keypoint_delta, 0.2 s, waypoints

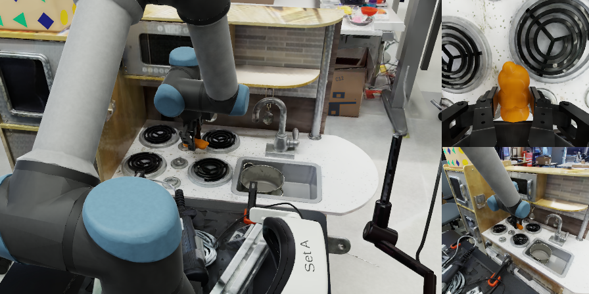R -78 716 1082, 5 99 15, -32 15 -93, 37. Camera 786, 0 56 83, 100 0 0

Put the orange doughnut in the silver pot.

R510484491488506463511494533
